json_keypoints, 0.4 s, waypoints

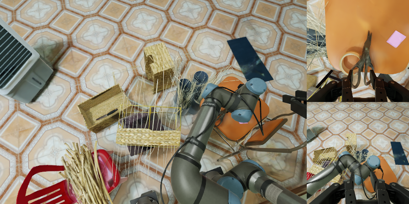R 279 -332 1067, 60 0 -80, -1 -100 0, 40. L 391 -407 567, 1 0 -100, -91 -42 0, 42. Camera 241 98 1487, 33 -11 -94, -32 -95 0
{"right": {"points": [207.1, -332.2, 1162.8, 279.3, -302.4, 1066.9, 279.0, -362.4, 1066.8]}, "left": {"points": [390.0, -406.5, 687.3, 362.5, -419.7, 567.1, 419.0, -393.7, 567.4]}}

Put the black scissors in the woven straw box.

{"right": {"points": [206.5, -331.9, 1163.0, 279.0, -302.1, 1067.2, 278.5, -362.6, 1067.2]}, "left": {"points": [386.9, -452.2, 650.9, 357.0, -459.9, 530.8, 417.4, -444.3, 531.0]}}
